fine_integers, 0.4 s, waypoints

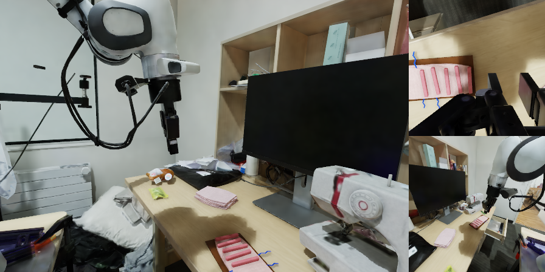R 397 -16 267, 14 -1 -99, 23 97 3, 23. Camera 206 -477 374, 52 84 -15, 85 -52 3
39658,-1622,26679,3462,29770,131,2257

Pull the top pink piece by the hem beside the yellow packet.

47795,-12843,15806,3401,30970,-1,2225
